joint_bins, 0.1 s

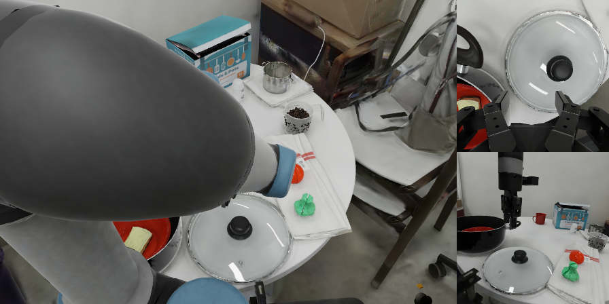R joints -214 -96 145 -139 -92 1, 326 -69 151, -3 -3 -100, -57 -82 4, 60. Camera -199 30 851, 67 -18 -72, -26 -97 0

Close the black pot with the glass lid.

125 133 130 121 129 125 180
